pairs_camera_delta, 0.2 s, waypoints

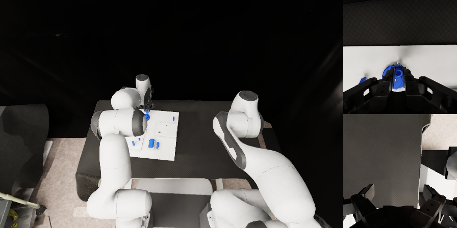R 292 124 1004, -1 60 80, -1 80 -60, 85. L -176 -30 1404, -2 56 83, 100 9 -4, 14. Camera 1202, 0 -57 -82

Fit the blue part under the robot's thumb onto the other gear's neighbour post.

L: position x=+0 y=-2 z=+3 rotation rx=-0.6 ry=+0.9 rz=-0.4 grip=-14
